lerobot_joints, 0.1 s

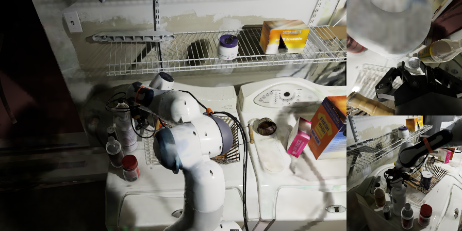R joints 1 18 13 -112 31 134 66, 608 219 77, 3 44 -90, 96 24 15, 56. Camera -237 114 1102, 65 -6 -76, -9 -100 1
{"j1.pos": 0.7, "j2.pos": 18.4, "j3.pos": 12.7, "j4.pos": -111.9, "j5.pos": 30.6, "j6.pos": 133.9, "j7.pos": 66.2, "grip.pos": 63}

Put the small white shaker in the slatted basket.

{"j1.pos": 1.0, "j2.pos": 21.1, "j3.pos": 13.1, "j4.pos": -110.4, "j5.pos": 31.2, "j6.pos": 135.6, "j7.pos": 64.9, "grip.pos": 64}
